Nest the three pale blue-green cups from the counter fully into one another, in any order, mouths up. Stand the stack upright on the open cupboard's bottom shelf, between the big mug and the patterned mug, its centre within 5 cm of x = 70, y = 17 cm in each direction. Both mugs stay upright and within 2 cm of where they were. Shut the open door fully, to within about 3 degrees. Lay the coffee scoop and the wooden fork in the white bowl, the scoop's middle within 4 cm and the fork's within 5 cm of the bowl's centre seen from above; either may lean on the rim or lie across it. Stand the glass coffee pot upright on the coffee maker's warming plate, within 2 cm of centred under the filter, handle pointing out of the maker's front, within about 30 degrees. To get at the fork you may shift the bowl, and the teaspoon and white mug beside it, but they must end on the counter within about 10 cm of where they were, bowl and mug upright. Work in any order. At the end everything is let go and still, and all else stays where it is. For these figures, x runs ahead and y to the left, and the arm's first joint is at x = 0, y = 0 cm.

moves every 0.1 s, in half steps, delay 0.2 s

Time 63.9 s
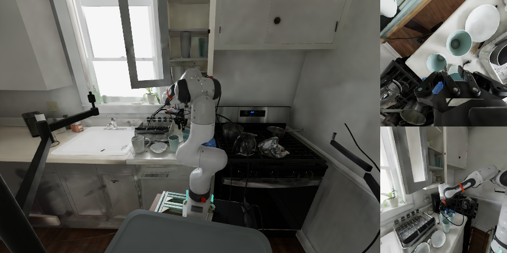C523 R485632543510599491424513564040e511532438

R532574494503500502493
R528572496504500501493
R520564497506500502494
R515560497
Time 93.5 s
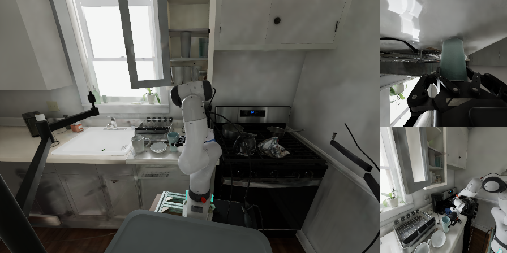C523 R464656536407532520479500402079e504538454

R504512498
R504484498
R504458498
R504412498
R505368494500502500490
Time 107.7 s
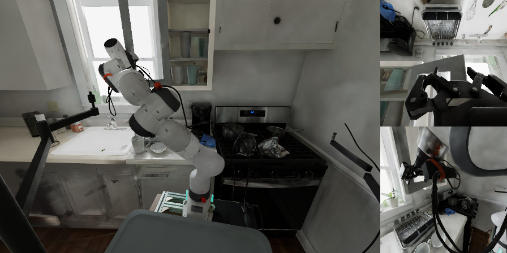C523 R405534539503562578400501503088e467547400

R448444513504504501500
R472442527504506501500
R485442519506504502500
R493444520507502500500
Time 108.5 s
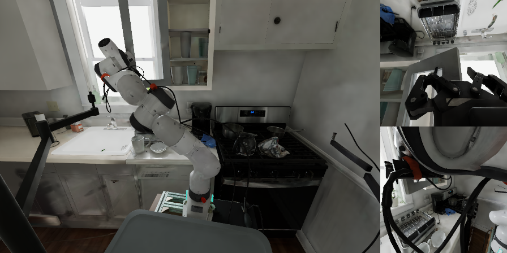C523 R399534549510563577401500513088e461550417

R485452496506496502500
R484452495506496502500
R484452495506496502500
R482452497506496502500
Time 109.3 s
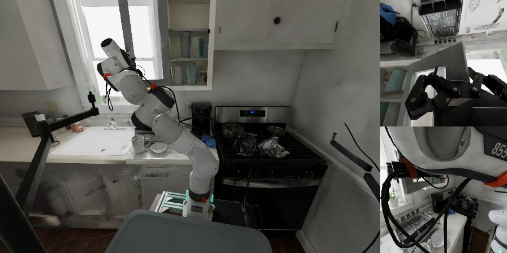C523 R401533554513563577401500516088e460551422

R484454485504494501500
R485454483504494501500
R484454485506494502500
R484458485504494501500
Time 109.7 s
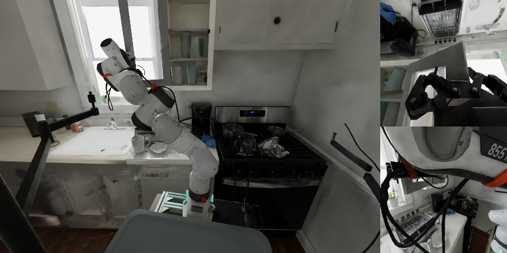C523 R401533554513563577401500517088e460551423

R485466483504494501500
R488478486
R492488491
R498498496
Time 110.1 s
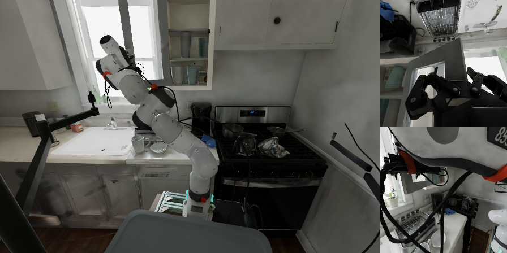C523 R400528553511562578401499515088e460551425

hold
R503504500
R503504500
R503504500
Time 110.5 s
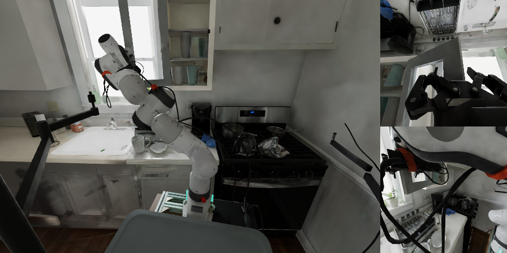C523 R399527553511561579401499514088e460551425

R503506500
R501504498
R500504500
hold
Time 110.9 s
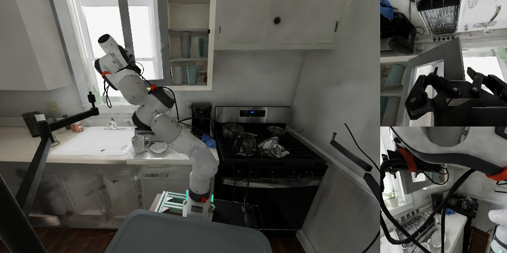C523 R399527552511561579401500514088e460551424

hold
hold
hold
hold
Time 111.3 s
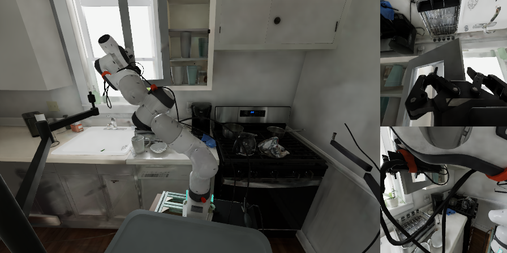C523 R400528552511561578401500514088e460551424

R511498496
R523498490
R531498476
R534502465
R540504450
R546508440
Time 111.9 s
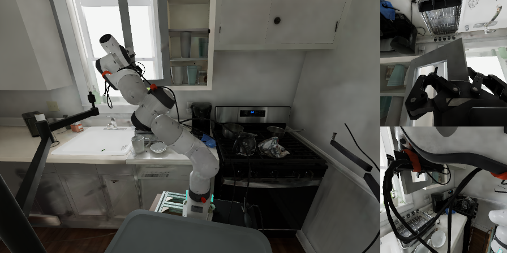C523 R403527550511561579401499515088e461550419

R558508434
R568510431
R564512443
R568514446502500494500
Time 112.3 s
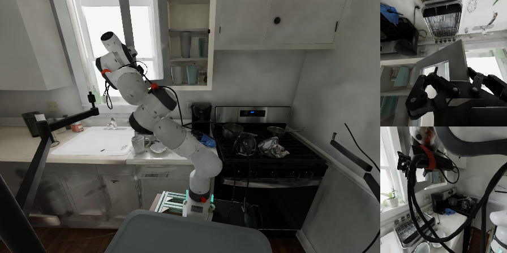C523 R408526541509562578401497513088e464548407

R574514449503500492500
R582514445504502491500
R591514446504502491500
R597514448504504491500
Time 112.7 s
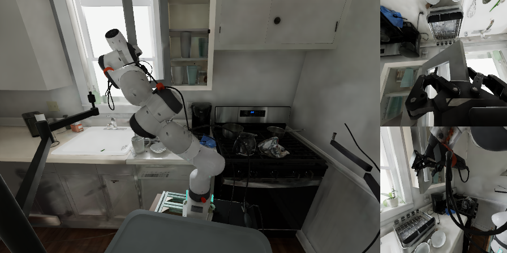C523 R417526530505563578401496510088e471546393

R599516452504504491500
R603516458504504491500
R605518462504504491500
R603518463503502492500
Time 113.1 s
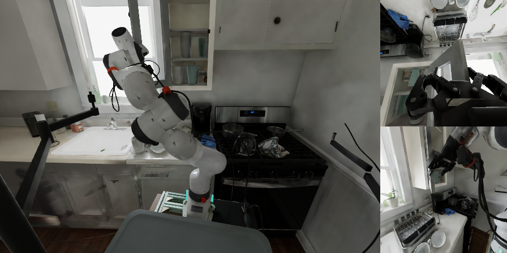C523 R428525522505563578401496509088e477547382

R605520467503502492500
R605522472502502491500
R604522476502502491500
R603522480502502491500
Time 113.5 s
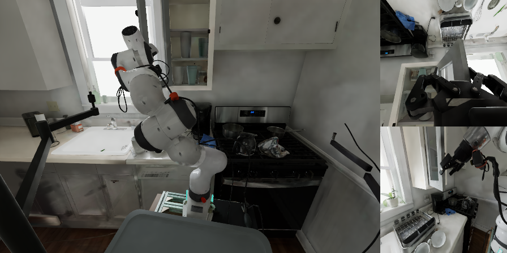C523 R442525516504562578400496509088e482550373

R602522485502500491500
R602524488502500491500
R600524493502500491500
R601524499502500491500
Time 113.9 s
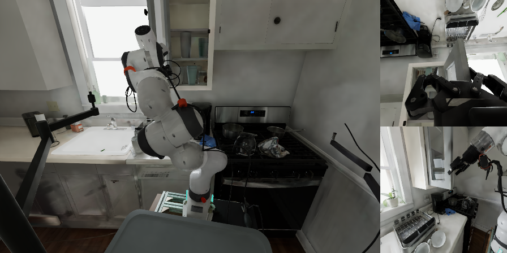C523 R458525512504562579400496508088e487552367

R599524502500500490500
R600522508500500490500
R598522514498500489500
R597522518498500489500
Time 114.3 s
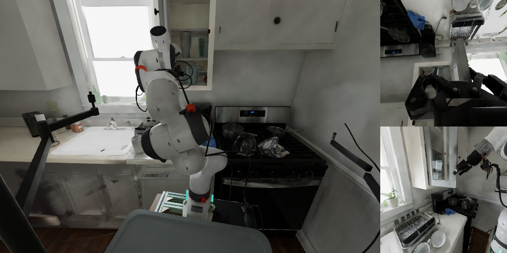C523 R473525512502561579400495507088e491554363

R596522525498502489500
R594522531498502489500
R591522536497502490500
R586520545496500489500
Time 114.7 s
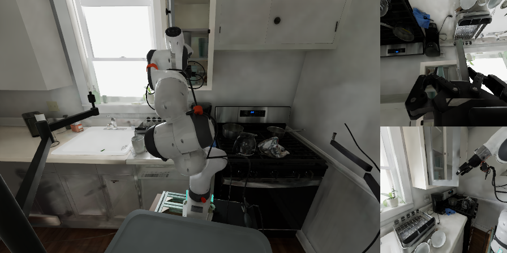C523 R488525514502560580400495507088e494553362

R584520551496500489500
R582518557496500489500
R579518565496500489500
R575518570496500489500
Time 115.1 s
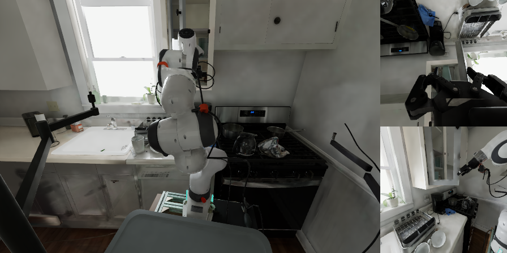C523 R502525518503560580400495507088e497551364

R573516576494500491500
R568514579494500491500
R565512587494500491500
R562508590496498489500
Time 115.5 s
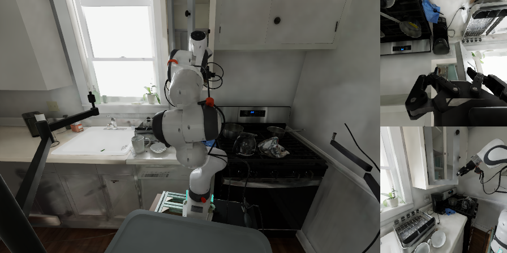C523 R516526527503559580400495508088e500545370

R556506595494498488500
R553506598493498490500
R548506602493498490500
R544504607494498491500
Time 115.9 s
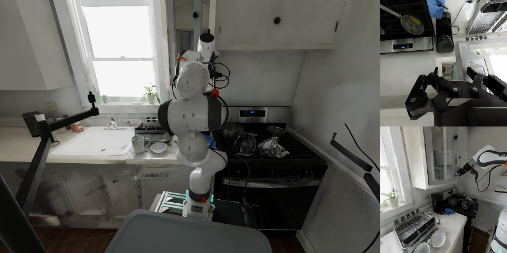C523 R526527536503559581400495508088e503540377

R541504611494498491500
R537504613494498491500
R529504617494498491500
R525502619494498491500
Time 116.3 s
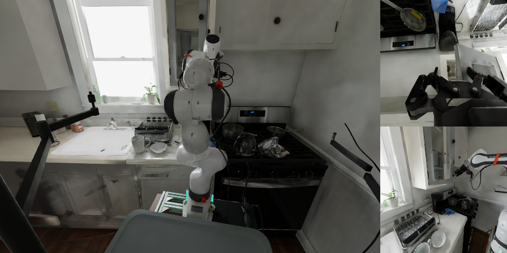C523 R534527548504560580400495508088e507535387

R521502621496498492500
R514502621496498492500
R507502613496498492500
R502502602496496492500
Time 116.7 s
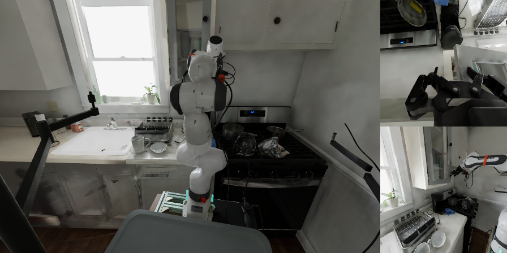C523 R540527561504560580400495508088e511530400

R495502589496496492500
R491502574496496492500
R487502563496498492500
R483504555496498492500
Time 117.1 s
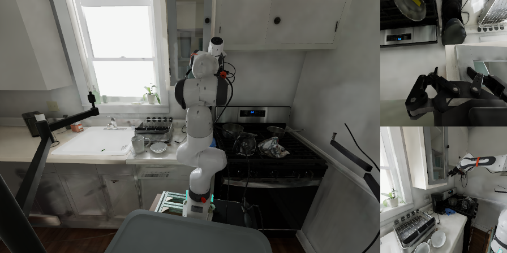C523 R543527573504560580400496508088e514529411

R480506550496498492500
R479506547496498492500
R479506544496498495500
R479508544496498495500
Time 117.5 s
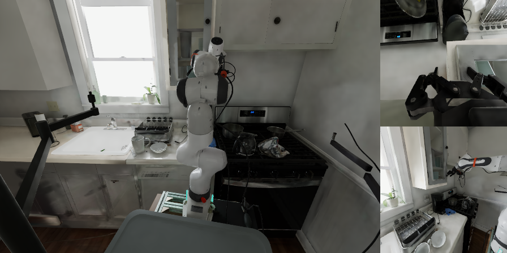C523 R544527578505560580400497508088e515528416

R477508543496498495500
R477510537496498495500
R476510532496498495500
R477510527496498495500
